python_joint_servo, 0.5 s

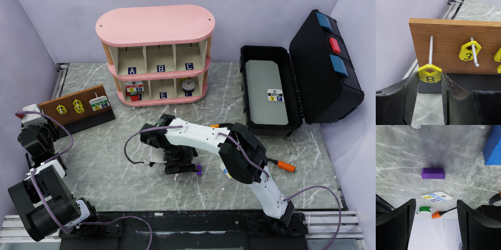R joints 60 126 100 -79 8 -31, 204 -34 58, 1 -27 -96, 100 3 0, 52. L joints 34 73 20 40 10 1, 325 487 137, 90 39 -19, 40 -92 2, 27. Camera -185 13 961, 52 -3 -85, -2 -100 2
right.servo_j([1.039, 2.196, 1.743, -1.378, 0.140, -0.540])
right.gripper.move(0.052)
left.servo_j([0.592, 1.279, 0.341, 0.702, 0.182, 0.019])
left.gripper.move(0.027)

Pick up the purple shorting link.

left.servo_j([0.584, 1.300, 0.360, 0.710, 0.168, 0.023])
left.gripper.move(0.000)
